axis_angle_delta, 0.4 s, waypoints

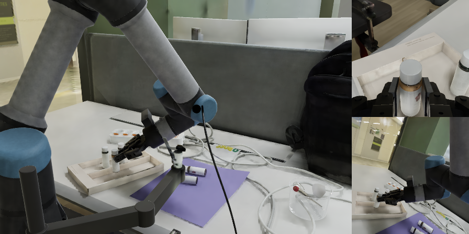R 390 91 84, -53 68 -50, 79 62 0, 21. Camera -352 -606 566, 79 51 -33, 54 -84 0

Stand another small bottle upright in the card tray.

position: -0.1 0.0 -1.9; rotation: 0.52 0.82 0.24 0.5; gripper: 0.5
